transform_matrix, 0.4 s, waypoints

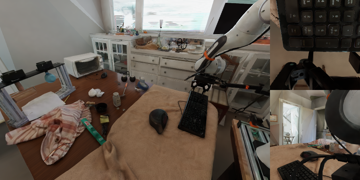R 356 -439 22, 1 -1 -100, 100 -3 1, 67. Camera 396 524 544, 45 -72 -53, -85 -53 0
matrix: 0.026 1.000 0.011 0.356 1.000 -0.025 -0.011 -0.439 -0.011 0.011 -1.000 0.022; gripper: 0.067

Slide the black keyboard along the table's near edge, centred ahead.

matrix: -0.016 1.000 -0.001 0.359 1.000 0.016 0.000 -0.385 0.000 -0.001 -1.000 0.023; gripper: 0.068
